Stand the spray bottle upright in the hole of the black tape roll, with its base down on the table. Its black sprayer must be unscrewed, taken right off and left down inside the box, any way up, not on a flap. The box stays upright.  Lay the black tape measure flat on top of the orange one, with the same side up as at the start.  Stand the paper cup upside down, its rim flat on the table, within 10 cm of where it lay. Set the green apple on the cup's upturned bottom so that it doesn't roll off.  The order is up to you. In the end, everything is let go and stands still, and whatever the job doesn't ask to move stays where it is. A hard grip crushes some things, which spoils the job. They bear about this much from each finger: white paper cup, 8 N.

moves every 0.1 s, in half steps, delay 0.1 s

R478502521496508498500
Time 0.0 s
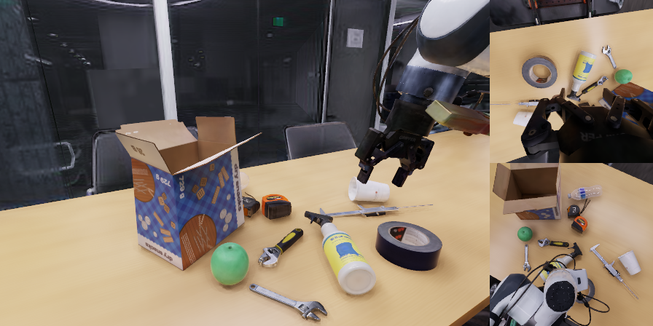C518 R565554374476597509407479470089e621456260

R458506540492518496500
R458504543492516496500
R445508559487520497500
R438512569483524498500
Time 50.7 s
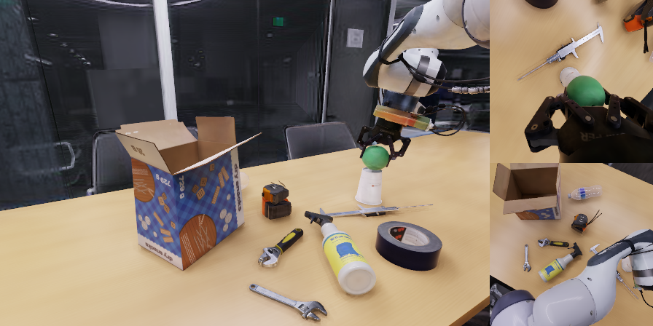C518 R603568457477597509412476541076e594474336

R499502506
R498502504
R497502503
R497502503
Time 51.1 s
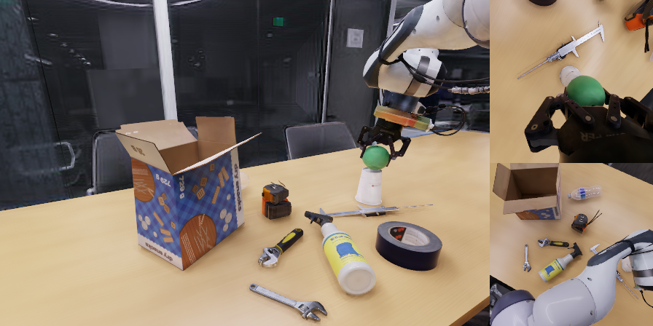C518 R603568457478597510412476541076e594474336

R497500503
R497500503
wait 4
R498500501501502502514
R498500501501500502514
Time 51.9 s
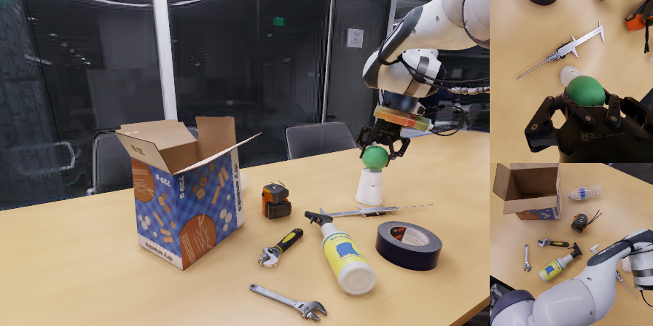C518 R603568457478597510412476540076e594474336

R498500501501500502514
R500500500501500502507
hold
hold
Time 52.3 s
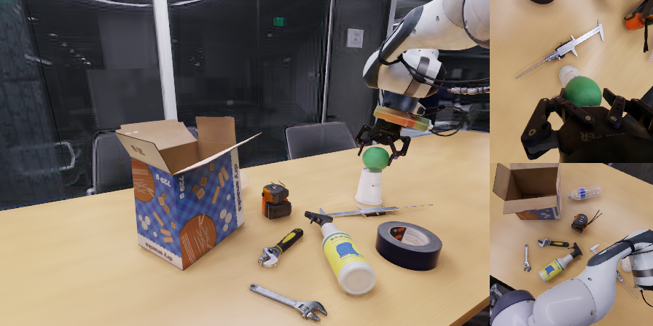C518 R603568458477597511412475540089e594474336

hold
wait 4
R506472495
R512446493
R511424475490496498500
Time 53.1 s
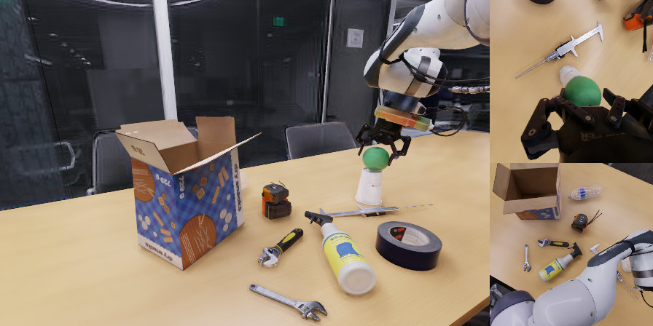C518 R603567458476597511412474540089e594474335

R510412458481490495500
R493436438472486492500
R478464430469486487500
R466494421468488483500
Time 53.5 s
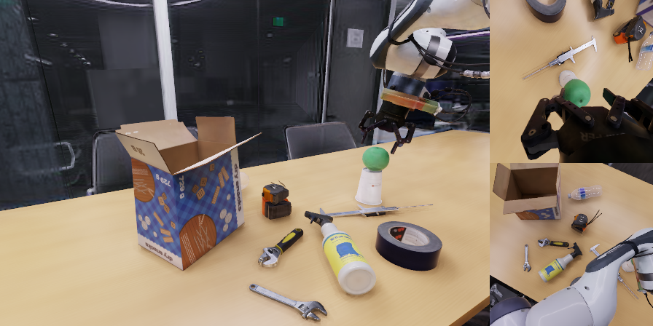C518 R601556451474596504410474535089e596471332

R473506442473492483500
R466516443473492483500
R462520438472490484500
R458522431470490486500
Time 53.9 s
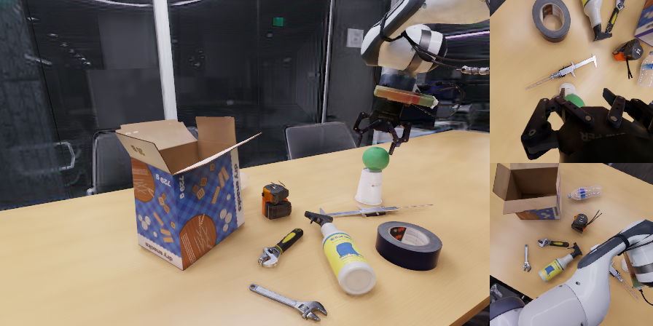C518 R594556442477597490407481531089e595470330

R470518445476494486500
R467524447476492486500
R463530445473490486500
R456536440470488486500
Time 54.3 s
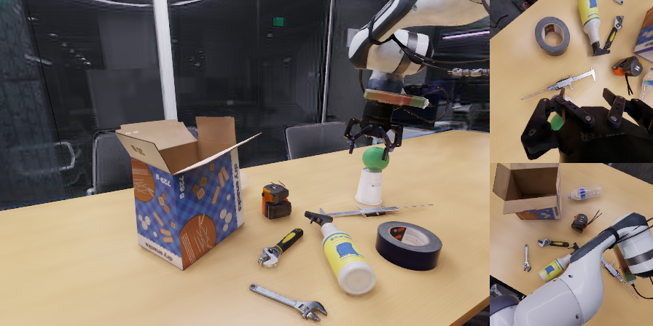C518 R586559433479595479404485526089e592470330

R467532454476492486500
R466536458476490486481
R464538457473490486481
R456540453471486487484
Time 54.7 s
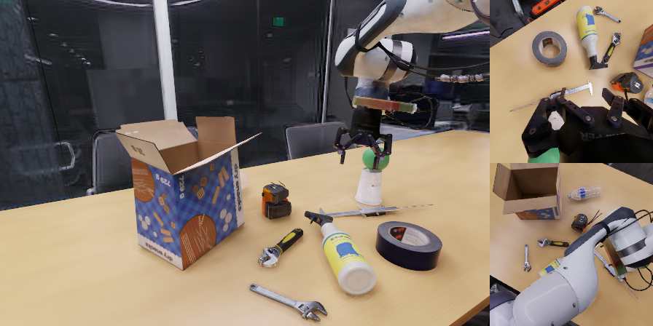C518 R577563425481592467403487520081e590471331

R469532469477490485495
R467534470479488484500
R465536467476488483500
R458538462476486483500
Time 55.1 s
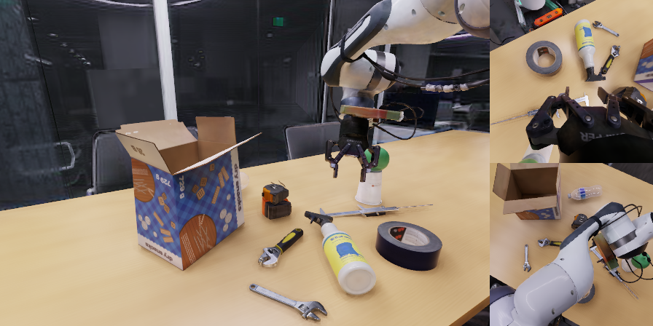C518 R568569418483588456402489514070e587474333

R470534473480488482500
R469536471480488482500
R472536469479488481500
R472534469481488480500
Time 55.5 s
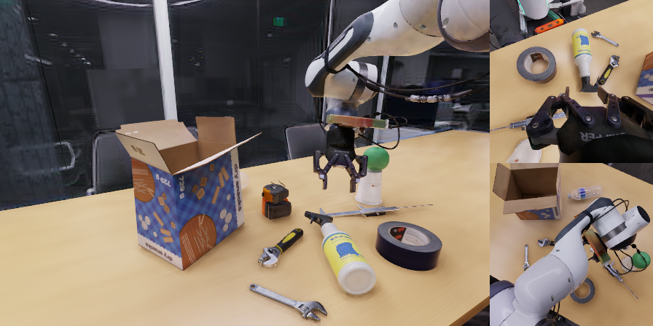C518 R560574411487584447401490508070e583477335

R477532475483490480500
R487524485488492482500
R495520488489494480500
R504518492490496482500
